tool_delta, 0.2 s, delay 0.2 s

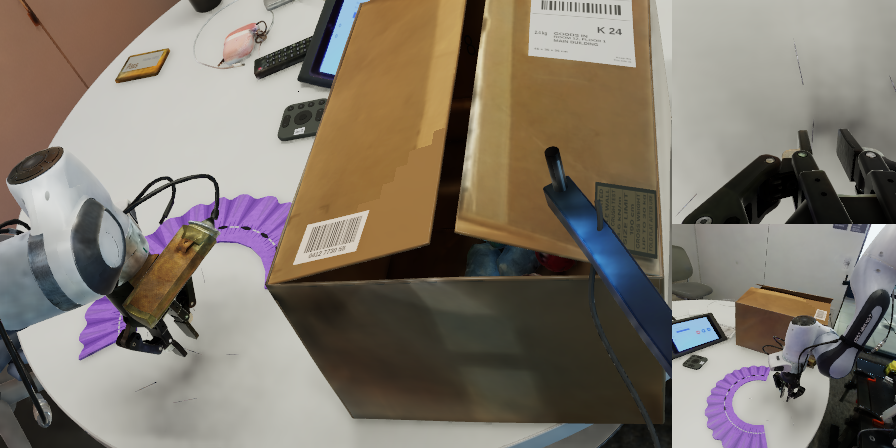R -542 833 713, 0 100 0, -52 0 -85, 26. Camera 871, -26 67 69, 93 36 0

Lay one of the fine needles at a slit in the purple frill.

R498494512501500499501
